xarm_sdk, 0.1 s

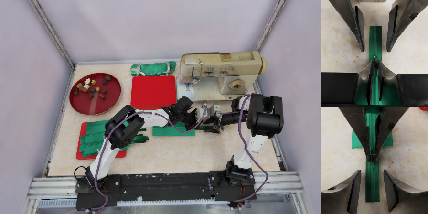R 256 -229 24, 3 91 -42, 100 -4 -1, 41. L 259 -196 26, -5 -85 -53, -100 4 3, 8. Camera -168 6 954, 51 0 -86, -4 -100 -2
right.set_servo_cartesian([256.3, -229.4, 24.1, -178.8, -65.3, 86.6])
right.set_gripper_position(391)
left.set_servo_cartesian([259.0, -196.1, 25.6, 176.3, -58.1, -89.2])
left.set_gripper_position(74)

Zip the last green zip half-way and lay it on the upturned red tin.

right.set_gripper_position(404)
left.set_servo_cartesian([263.5, -199.3, 34.0, 178.2, -59.6, -90.8])
left.set_gripper_position(0)
